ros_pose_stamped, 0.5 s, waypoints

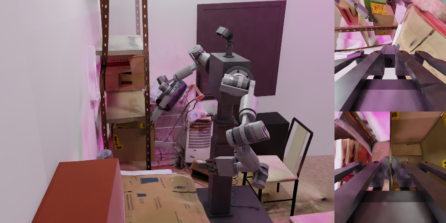R 478 -183 193, 59 10 -80, -1 -99 -13, 2. L 184 422 248, 64 -69 -34, -17 30 -94, 0. Camera 514 1774 1060, -10 -93 -34, -99 11 0
right_pose: {position: {x: 0.4783, y: -0.1832, z: 0.1931}, orientation: {x: -0.948, y: 0.025, z: -0.312, w: 0.060}}
right_gripper: {position: 0.0025}
left_pose: {position: {x: 0.1841, y: 0.4217, z: 0.2484}, orientation: {x: -0.271, y: 0.771, z: -0.528, w: 0.232}}
left_gripper: {position: 0.0000}

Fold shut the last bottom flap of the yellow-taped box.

right_pose: {position: {x: 0.4783, y: -0.1791, z: 0.1922}, orientation: {x: -0.949, y: 0.019, z: -0.312, w: 0.036}}
right_gripper: {position: 0.0000}
left_pose: {position: {x: 0.1869, y: 0.4192, z: 0.2488}, orientation: {x: -0.270, y: 0.772, z: -0.526, w: 0.231}}
